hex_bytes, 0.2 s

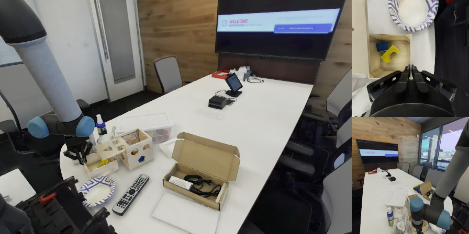R -466 584 686, 7 99 -8, -76 0 -65, 5. Camera 650, -1 46 89, 100 2 0

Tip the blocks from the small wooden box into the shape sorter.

81287F728800800800FFF
